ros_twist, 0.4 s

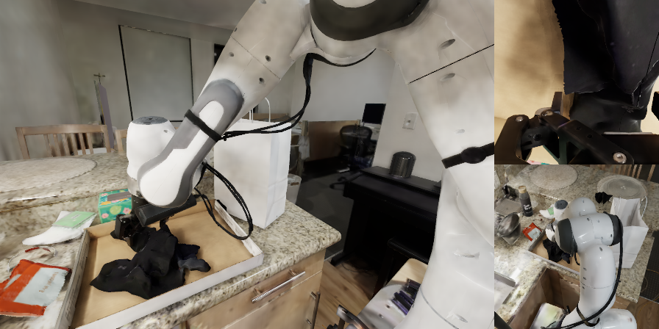R 571 360 25, 24 7 -97, -26 96 0, 88. Camera 21 425 401, 76 -57 -30, -59 -81 4

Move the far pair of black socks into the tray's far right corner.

twist: {linear: {x: 0.001, y: -0.001, z: -0.001}, angular: {x: 0.00, y: -0.02, z: 0.03}}
gripper: {position: 0.047}
